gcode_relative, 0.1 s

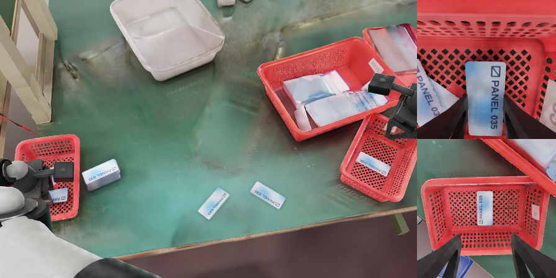R 398 -382 164, 11 10 -99, 73 -68 1, 51. L 431 434 27, 0 -17 -99, -100 0 0, 34. Camera 24 112 850, 52 -9 -85, -17 -98 0

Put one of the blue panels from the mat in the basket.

T1 G91 G1 X0.0 Y0.0 Z0.0 A0.0 B0.0 C0.0 S51.1
T2 G91 G1 X0.0 Y0.0 Z0.0 A0.0 B0.0 C0.0 S0.0
